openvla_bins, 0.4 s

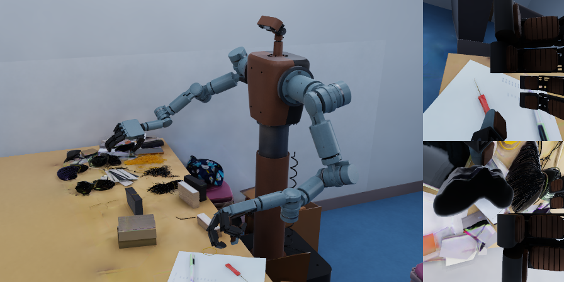R -465 38 2324, -35 73 58, 92 15 36, 107, tips -76 -54 120, -107 -175 113, -83 -188 109, -14 -81 61, 5 -92 53. L 54 332 1426, 20 96 -19, -75 2 -66, 37, tips -73 78 105, -76 124 112, -53 136 111, -12 83 61, 8 91 52. Camera 893, 0 -94 -34

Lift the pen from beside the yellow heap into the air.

125 129 130 128 128 128 193 128 128 128 128 128 128 128 128 128 128 128 128 128 128 128 128 128 128 128 128 128 66 128 128 128 128 128 128 128 128 128 128 128 128 128 128 128
